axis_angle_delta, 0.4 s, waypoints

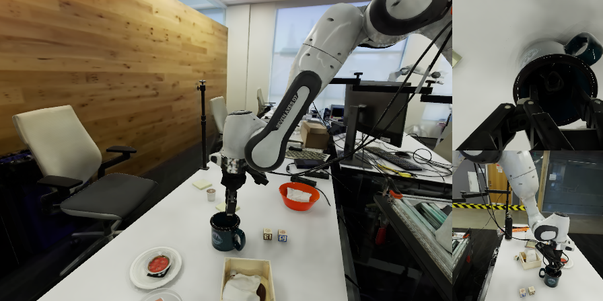R 620 -56 116, 8 2 -100, -28 96 -1, 42. Camera 474 556 564, 24 -91 -33, -97 -25 1

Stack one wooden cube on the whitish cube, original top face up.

position: -5.1 -3.1 2.0; rotation: 0.24 -0.36 0.90 30.9; gripper: 4.7
